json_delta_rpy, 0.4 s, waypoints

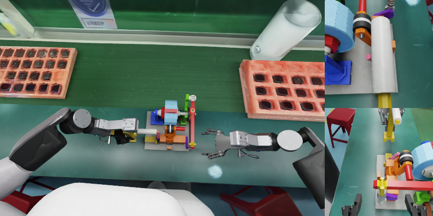R 233 -189 191, 1 83 -55, 100 0 1, 69. L 266 108 108, 0 -50 -87, -100 -1 0, 20. Camera 142 -32 841, 33 1 -94, 4 -100 0

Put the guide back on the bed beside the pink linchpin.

{"right": {"position": {"x": 0.2, "y": 0.0, "z": -0.1}, "grip": 1.00}, "left": {"position": {"x": -1.5, "y": -22.5, "z": -38.2}, "rotation": {"roll": -0.1, "pitch": 0.2, "yaw": -0.2}, "grip": 0.06}}
